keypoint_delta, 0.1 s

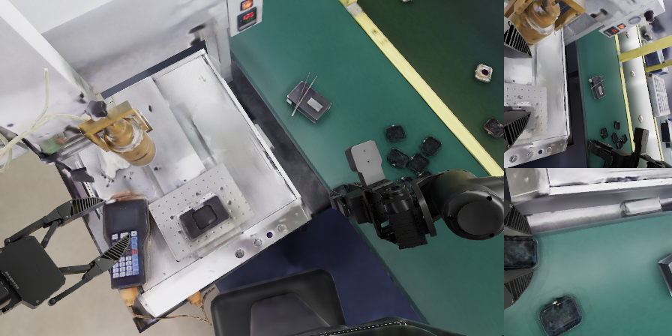R 214 736 132, -13 94 32, 92 0 39, 37. L -210 494 46, 59 54 60, 59 22 -78, 59. Camera 754, 0 97 25, 100 0 0

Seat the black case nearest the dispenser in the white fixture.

R500491500511501504490501495 L500500500503501497498499503
